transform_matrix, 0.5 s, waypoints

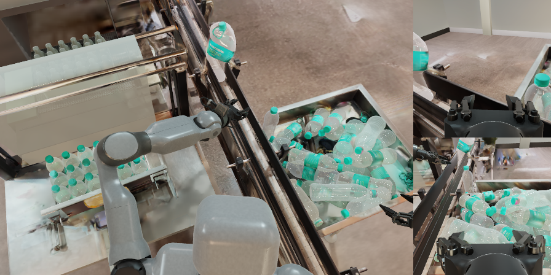R 287 -575 306, 71 39 -59, 47 -88 -3, 89. L 722 -99 223, 75 -48 -45, -57 -82 -8, 60. Camera -127 5 1296, 53 3 -85, 6 -100 0
right matrix: 0.529 0.467 0.709 0.287 0.255 -0.884 0.392 -0.575 0.809 -0.026 -0.587 0.306; gripper: 0.089
left matrix: 0.330 -0.571 0.751 0.722 -0.313 -0.817 -0.484 -0.099 0.890 -0.076 -0.449 0.223; gripper: 0.060

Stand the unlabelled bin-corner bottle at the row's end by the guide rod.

left matrix: 0.325 -0.709 0.625 0.684 -0.320 -0.705 -0.633 -0.205 0.890 0.006 -0.456 0.218
